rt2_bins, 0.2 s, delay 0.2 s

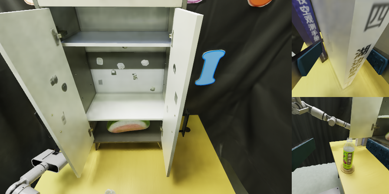R 223 16 261, 30 95 -5, 95 -30 0, 94. L 591 457 185, 90 -24 -36, -26 -97 0, 70. Base. Camera 56 -1 938, 81 -2 -58, -2 -100 0

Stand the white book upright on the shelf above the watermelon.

0 128 128 128 128 128 128 3 128 140 127 125 129 130 135 128 128 128
